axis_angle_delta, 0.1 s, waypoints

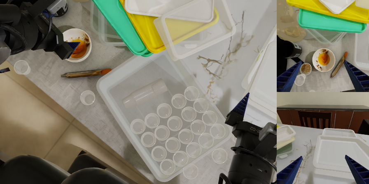R 438 -225 189, 96 14 -25, 15 -99 3, 103. L 340 320 176, 53 -15 -83, -28 -96 0, 103. Camera 196 5 965, 13 8 -99, 52 -85 0

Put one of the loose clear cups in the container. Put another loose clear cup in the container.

right position: -0.6 -0.1 -0.3; rotation: -0.14 0.98 0.15 3.0; gripper: 6.3
left position: -0.7 0.5 -0.4; gripper: 6.3
